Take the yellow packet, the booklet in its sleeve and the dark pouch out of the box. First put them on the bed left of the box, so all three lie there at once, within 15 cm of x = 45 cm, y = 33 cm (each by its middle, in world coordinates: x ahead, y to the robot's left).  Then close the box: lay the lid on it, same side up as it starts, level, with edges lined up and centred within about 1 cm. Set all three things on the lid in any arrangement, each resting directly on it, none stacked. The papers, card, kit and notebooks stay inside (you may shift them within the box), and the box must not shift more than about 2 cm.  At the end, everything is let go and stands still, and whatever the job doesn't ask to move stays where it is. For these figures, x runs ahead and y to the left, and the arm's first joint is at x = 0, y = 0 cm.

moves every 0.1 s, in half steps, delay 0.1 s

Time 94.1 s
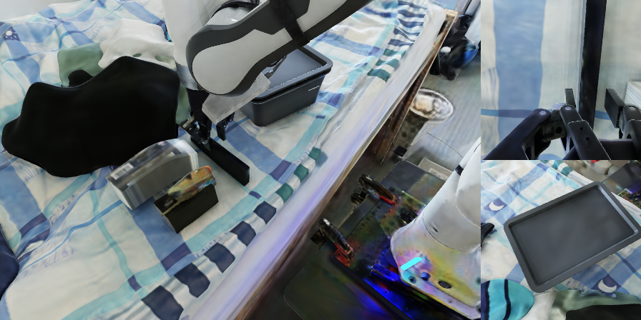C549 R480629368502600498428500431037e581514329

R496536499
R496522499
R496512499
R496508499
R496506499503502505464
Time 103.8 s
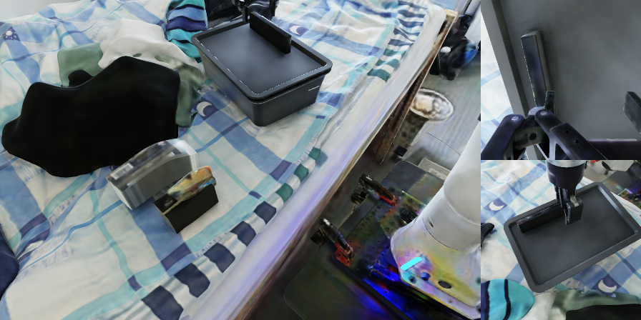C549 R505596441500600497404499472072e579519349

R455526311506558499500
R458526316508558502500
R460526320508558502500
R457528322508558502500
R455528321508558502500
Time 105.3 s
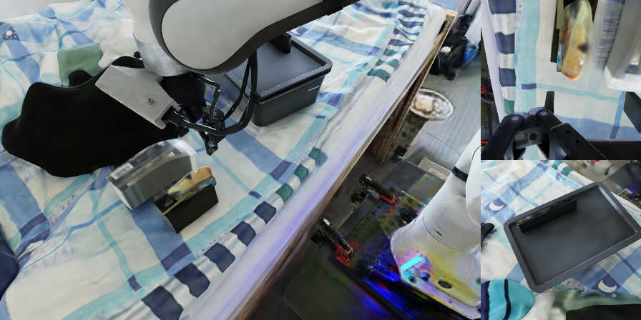C549 R474605341502600500428501569072e587512320

R465520442499526506500
R474516470499516504500
R478514487499510504500
R478510496499506504500
R480508498499504506500
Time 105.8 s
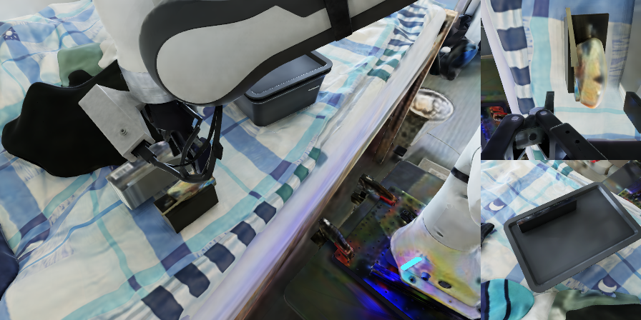C549 R472607334502600500436501577072e586513320

R480506498
R480506498
R484506497
R491506496
R495504497
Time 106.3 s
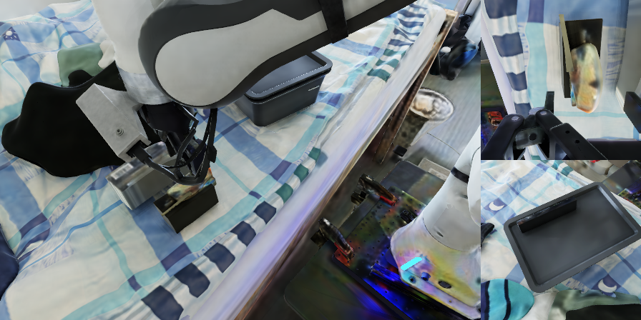C549 R470607334500600500437500577072e586513320

hold
hold
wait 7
R502516500
R502534500
R504570501
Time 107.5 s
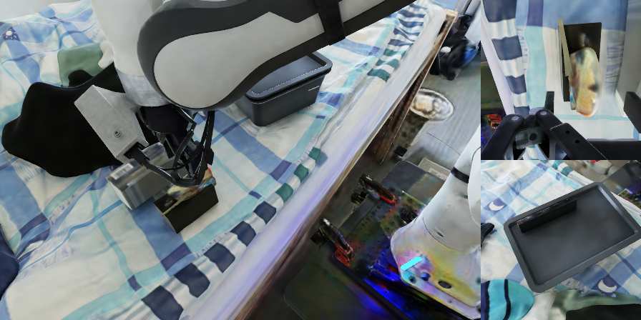C549 R469608334499600500437500578072e584513321

R506602501
R508608502
R507602504
R505580505
R505562507
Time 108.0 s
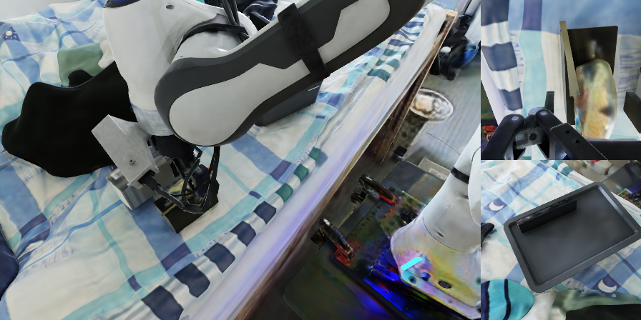C549 R470624333499600498437501578072e581514323

R505538507506498499500
R505522505506496499500
R505510505506496499500
R505506507506498499500
R505506507506498499460
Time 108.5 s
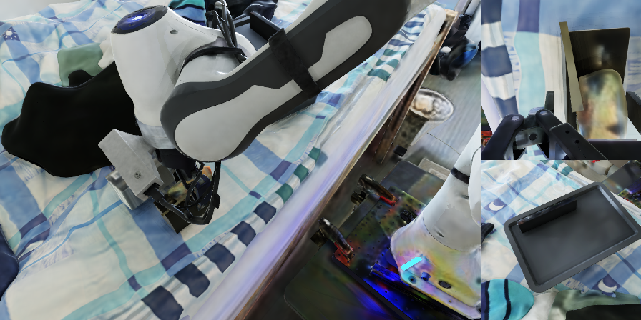C549 R470628333500600498437502578072e578514324

R505506507506498499460
R503506505504498501460
R504506503502498500460
R504504501502500500460
R504506501502500500460
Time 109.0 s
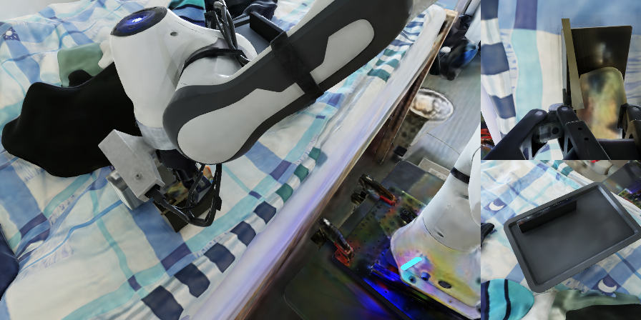C549 R470628334500600500436500577042e578514324

R504506501500500500460
R504506501500500500460
R504504501
R504504501
R504504501
R504504501
R504504501
R504504501
R504504501
R504504501
R504504501
R504504501
R504504501
R504504501
R506488501
R505472503
R507428504
R511386506
R518340520
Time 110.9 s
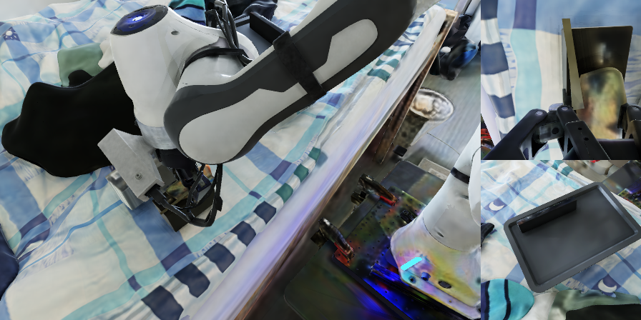C549 R470626334499600501436499577042e580514323

R522310531
R534320564496502499490
R544342595494502499490
R553392627492502498490
R555434648490504498490
